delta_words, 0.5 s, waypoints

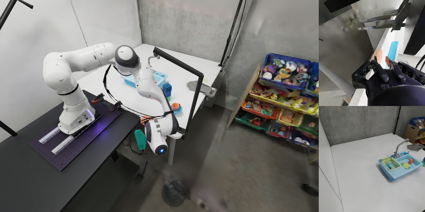R -101 817 617, -32 47 82, -18 -88 43, 38. Camera 848, 0 71 70, 100 1 0

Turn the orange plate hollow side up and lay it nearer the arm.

R right 5 down 5 near 2 cw 1 tipleft 1 open 1
